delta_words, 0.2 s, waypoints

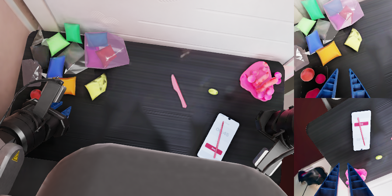R 295 809 85, -3 100 2, -82 -4 58, 16. L -224 873 158, 28 82 50, 87 0 -49, 24. Camera 941, 0 98 21, 100 0 0

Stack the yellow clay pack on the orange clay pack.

R right 0 tipaway 0 open 1 L right 41 down 6 away 34 cw 7 tipright 1 open 1
